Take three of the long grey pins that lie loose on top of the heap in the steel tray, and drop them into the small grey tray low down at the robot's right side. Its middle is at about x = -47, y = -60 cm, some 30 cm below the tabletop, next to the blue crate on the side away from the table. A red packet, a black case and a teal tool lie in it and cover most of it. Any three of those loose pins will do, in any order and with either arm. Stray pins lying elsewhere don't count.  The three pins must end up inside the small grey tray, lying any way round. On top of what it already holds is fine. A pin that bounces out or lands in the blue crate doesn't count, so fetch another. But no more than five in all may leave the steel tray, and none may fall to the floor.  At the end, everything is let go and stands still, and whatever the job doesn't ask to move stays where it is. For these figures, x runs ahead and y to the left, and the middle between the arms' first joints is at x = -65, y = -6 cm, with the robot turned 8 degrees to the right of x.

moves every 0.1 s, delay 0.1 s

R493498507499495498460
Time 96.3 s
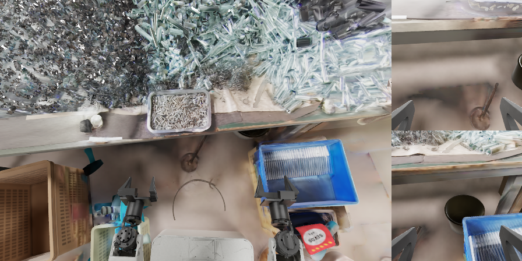C574 R565698260502531595600501498089e555694101 L442709260503540592600498498089e442692101

R488497513497490495460 L502499501
R482493521497485493460 L502499502
R481490526498484492461 L501499501
R480491527497483491477 L501499501
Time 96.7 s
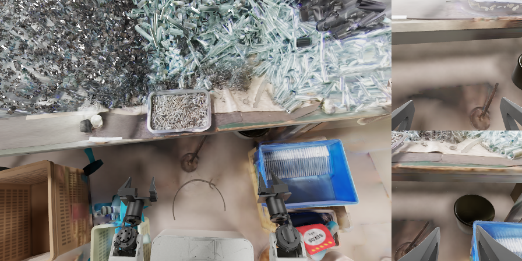C574 R558697264489536593599497513031e564695107 L442709260503540592600498498089e442692101

R480491527497483491492 L502499501
R482490527497483491500
R483490528497483491500
R482490528497483491500
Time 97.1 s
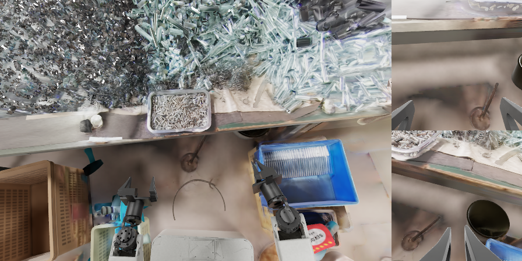C574 R547694274469543585592489539014e580697124 L442709260503540592600498498089e442692101

R483489529498484491500
R483489530498484491500
R483489530497483491500
R482490530497483491500e531481565
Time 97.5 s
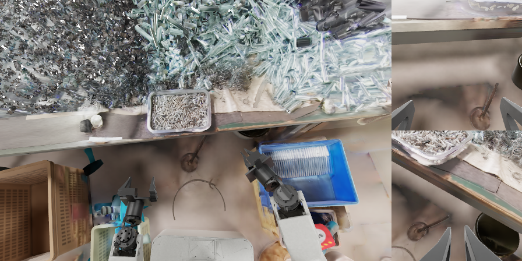C574 R538691283454551573578484560014e594694144 L442709260503540592600498498089e442692101

R481489532497482491500e528477568
R478489533497480490500e523474572
R476489535496479490500e518470577
R473489538495479487500e513466582
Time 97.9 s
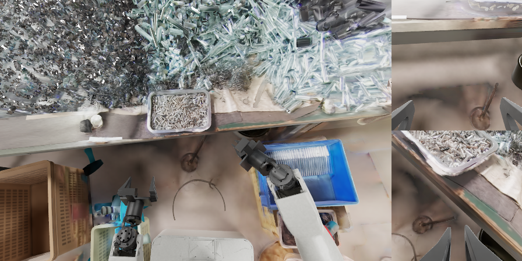C574 R528690291444559558561482577014e602688164 L442709260503540592600498498089e442692101

R471489540494480484500e507462588
R469489542493481481500e501456594
R466489544492481477500e494450601
R463489547491481474500e486443606
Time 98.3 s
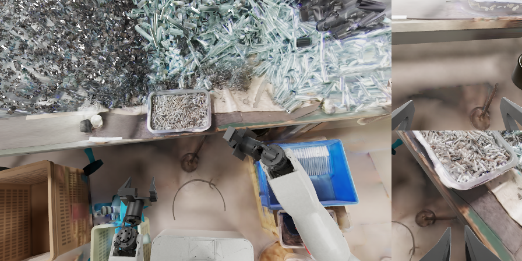C574 R522689296442566548549481585014e604682179 L442709260503540592600498498089e442692101

R460489550490480471500e478436611
R457489552489480469500e468430615
R454489555489479466500e458423617
R449488556488478464500e446417619
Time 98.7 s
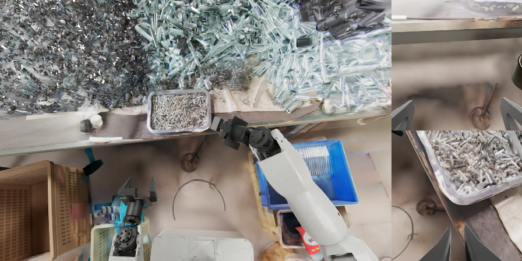C574 R514690303447577535534481592014e602673197 L442709260503540592600498498089e443692101

R446488558488477462500e434411619
R457487553490481466500e440420603
R455486555490480464500e428415601
R453486556490480462500e416411598
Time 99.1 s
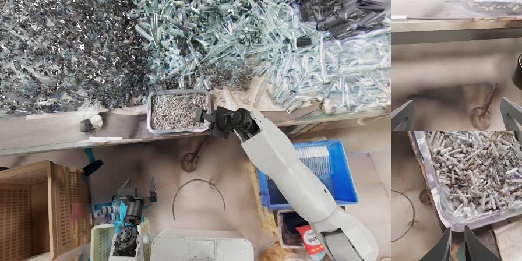C574 R506691310456587523520485597014e594664214 L442709260503540592600498498089e443692101

R461485550492483467500e425421583
R461484548492483467500e418421576
R463484546493484468500e416424567
R466484543494485471500e417429557
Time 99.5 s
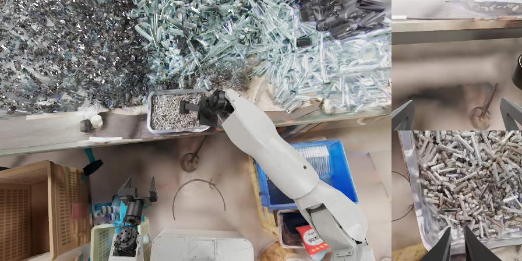C574 R498692318471595511505490599014e581652229 L442709260503540592600498498089e443692101

R473483536495488476500e429440545
R476484530497490480500e436449534
R480485524498493485500e447459524
R483487518499495491500e460471515
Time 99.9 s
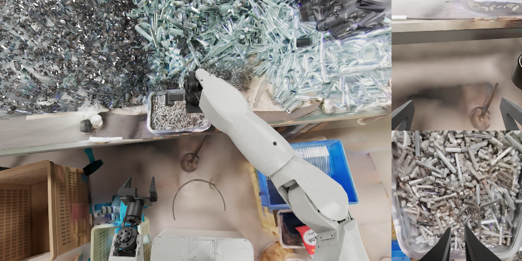C574 R492691325489599503493497600014e567640239 L442709260503540592600498498089e443692101

R487491511500497496500
R492497506499498497500
R497504504498499496500
R495504504498498496500
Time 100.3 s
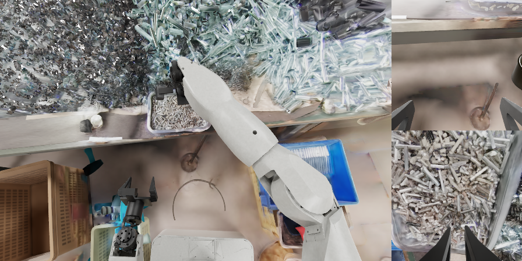C574 R487688330497600501488498599014e555632244 L442709260503540592600498498089e443692101

R494501504499498497500
R493498502
R496497501e499494502
Re502495502
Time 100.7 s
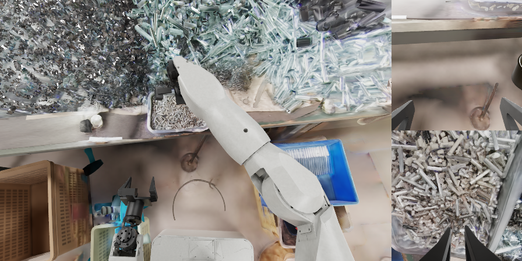C574 R486690330500600499486501599014e550631244 L442709260503540592600498498089e443692101

R501498502
R502498503
hold
hold
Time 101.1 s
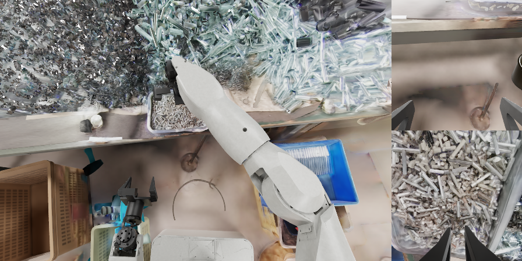C574 R485689330500600499486501599014e550630244 L442709260503540592600498498089e443692101

hold
hold
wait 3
R498505499
R496509499
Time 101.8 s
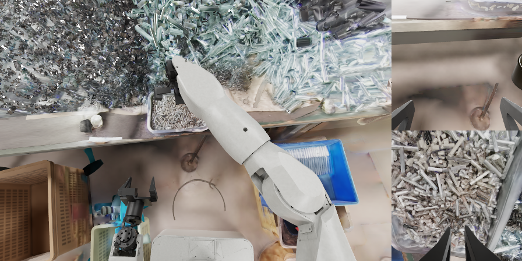C574 R485689331500600500486500599014e550630244 L442709260503540592600498498089e443692101

R495511498
R496510498
R493508495
R494508496
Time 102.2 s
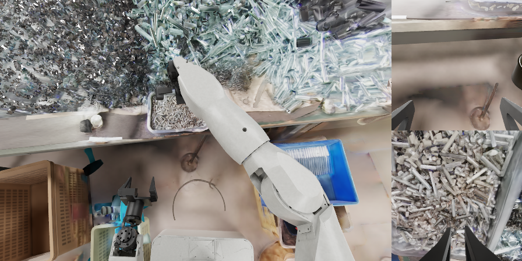C574 R486691331501600500487500599014e550631244 L442709260503540592600498498089e443692101

R496508498
R498509498e500498501
R498507497e501497501
R498501499
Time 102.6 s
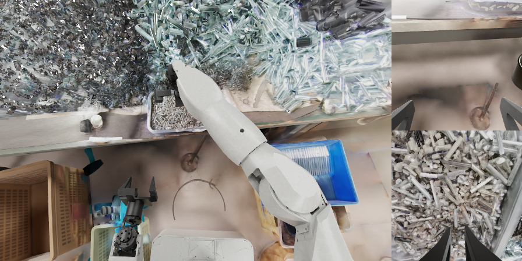C574 R485695330501600500486501599014e549631244 L442709260503540592600498498089e443692101

R498497501
R498497501
R498499500
hold
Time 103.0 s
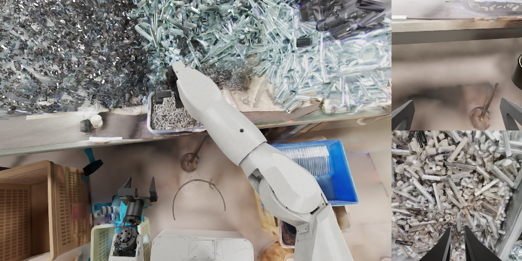C574 R485696330501600499486501599014e549631244 L442709260503540592600498498089e443692101

hold
R498500499
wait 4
R499503500
R499507500
R499507501
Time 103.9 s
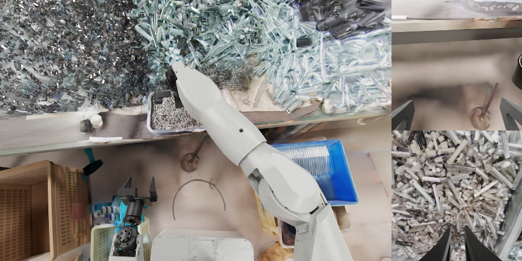C574 R485696330500600499487501599015e549631244 L442709260503540592600498498089e443692101

R500507500
R501507499
R500507499
R501506500
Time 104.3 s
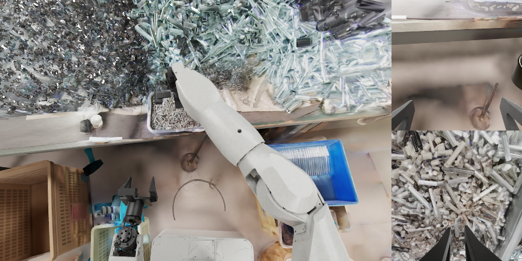C574 R484698330500600500487500599015e548632244 L442709260503540592600498498089e443692101

R501505500
R501504500
R500505500
R500504499500500500485
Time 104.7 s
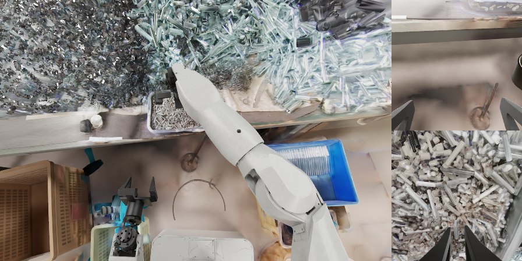C574 R484698331500600500487500599015e547632244 L442709260503540592600498498089e443692101

R501504499500500500485e503498501
R501503498
R502503499
R501501499
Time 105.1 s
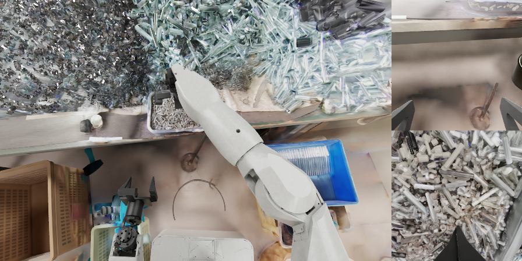C574 R484699331500600500486500599000e547631244 L442709260503540592600498498089e443692101

hold
R501494500
R501488500
R504480497
R508474496
R509480499
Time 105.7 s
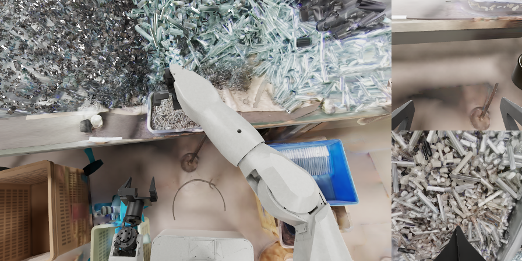C574 R483695328500600499485501599000e549631244 L442709260503540592600498498089e443692101

R508491503
R504499502
R502502500
R501502499
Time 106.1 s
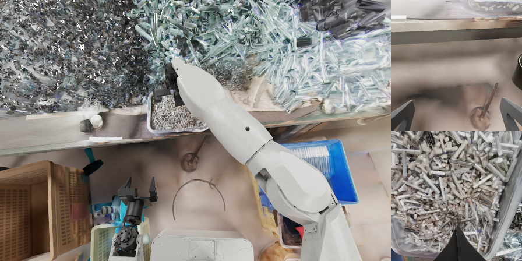C574 R485690329500600500486500599000e553628245 L442709260503540592600498498089e443692101

hold
hold
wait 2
R494499493500501500515
R487499485500503500515
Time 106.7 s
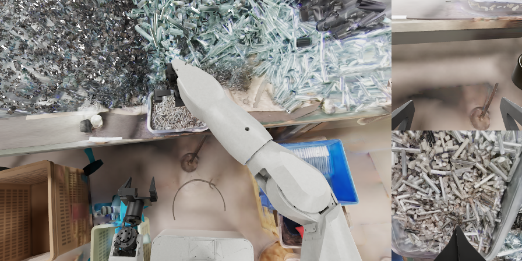C574 R485691329500600500487500599001e553628245 L442709260503540592600498498089e443692101

R482500479500503500513
R481501476500503500500
R481502476499503500500
R485502480499503501500
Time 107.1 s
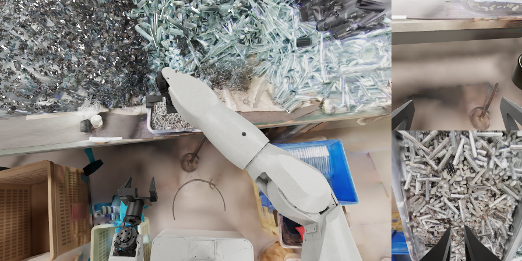C574 R476690320500600500492500600014e554629245 L442709260503540592600498498089e443692101

R490501486
R492503489500502500500e502498501
R493504490e501497501
R493503492500502500500
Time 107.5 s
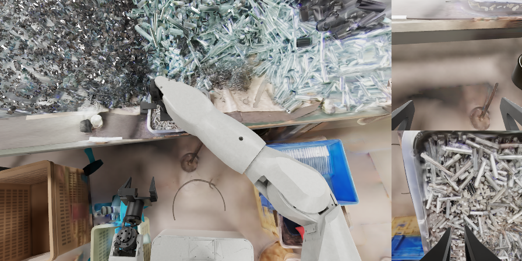C574 R473693315501600499495501600014e554630244 L442709260503540592600498498089e443692101

R493500494
R494500495
R495500495
R497503498
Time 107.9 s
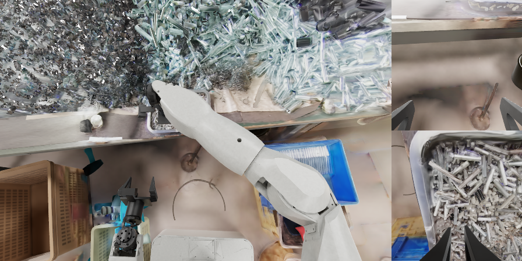C574 R472693313501600500497500600014e554631244 L442709260503540592600498498089e443692101

R499506500
R499508500
R500506499
R499503499
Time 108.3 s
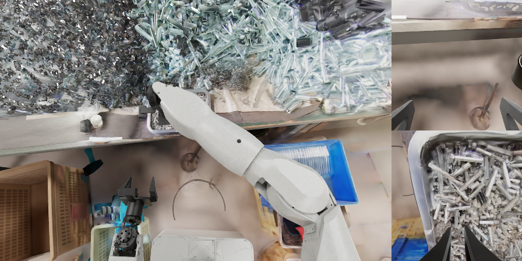C574 R472695313501600500497500600014e554631244 L442709260503540592600498498089e443692101

hold
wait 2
R497504499
R496507498
R497509497
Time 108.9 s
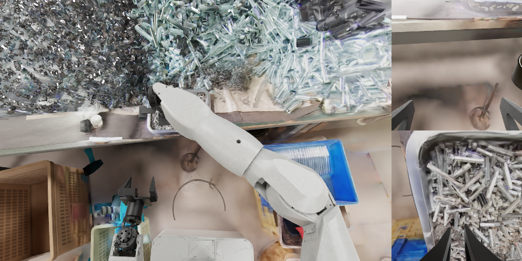C574 R471696313500600500497500600014e554632244 L442709260503540592600498498089e443692101

R498508498
R500506500
R500505501
R499504500
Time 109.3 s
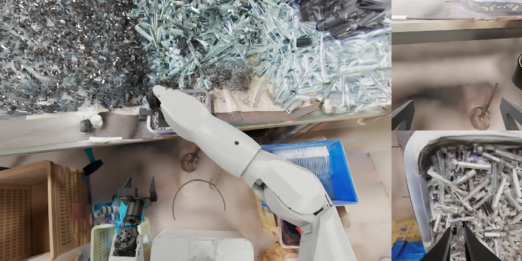C574 R471699313500600500497500600014e553634243 L442709260503540592600498498089e443692101

R499503500
R499503500
R499503499
R499503499500500500485
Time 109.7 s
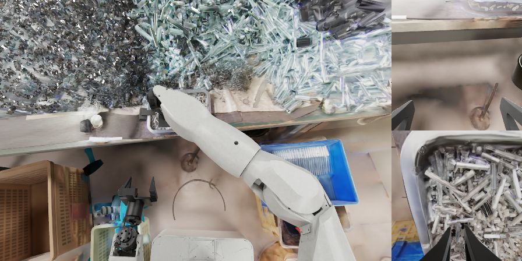C574 R471699313500600500497500600014e553634243 L442709260503540592600498498089e443692101

R500502499500500500485
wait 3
R500496500
R500490500
R504480498
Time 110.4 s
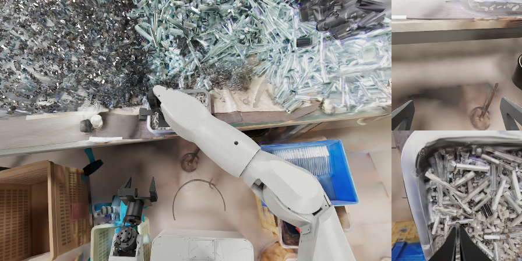C574 R470699313500600500497500600004e553634243 L442709260503540592600498498089e443692101

R507473496
R507478500
R506488505
R504497503
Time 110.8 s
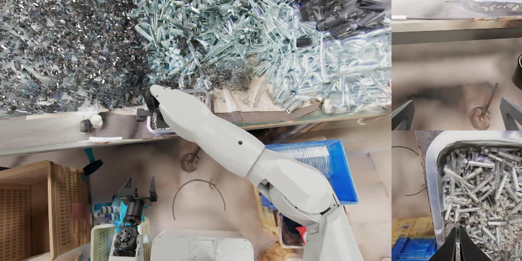C574 R471691311500600500496500600004e556631244 L442709260503540592600498498089e443692101

hold
hold
hold
R501498501
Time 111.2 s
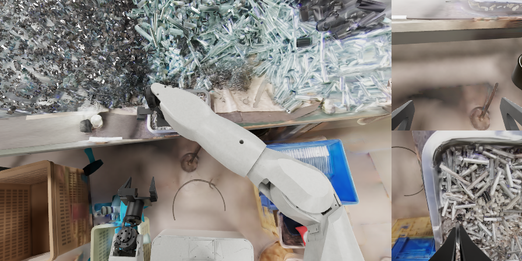C574 R471692311500600500496500600004e557631244 L442709260503540592600498498089e443692101

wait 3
R508498493
R515497487500498500497
R525497481500496500497
R531498479500495499497
R533498478500495499497
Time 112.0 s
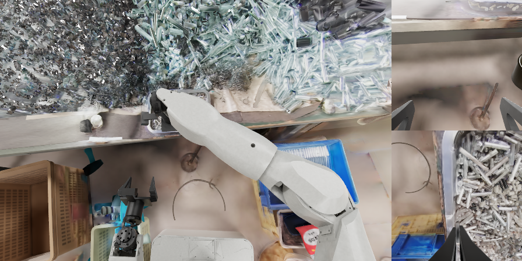C574 R478690304500600500492500600004e567630243 L442709260503540592600498498089e443692101

R532500478500495500497
R531501478500495500497
R531502478500495500497e538494493
R531505477500495500497e537495491
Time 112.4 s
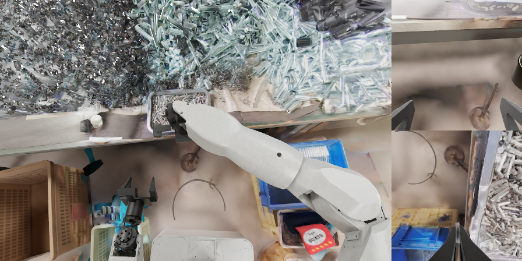C574 R489691295500600500485500599004e582630240 L442709260503540592600498498089e443692101

R531505477500495500497
R529504479500495500497
R529508479500495500497
R529510478500495500497
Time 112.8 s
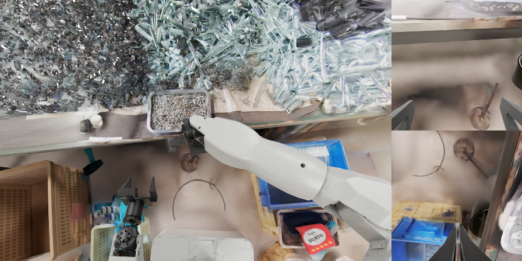C574 R500692285500600499478501598004e595630235 L442709260503540592600498498089e443692101

R529512478500495500497
R529515477500495500497
R529515478501495500497
R528515478500495500497
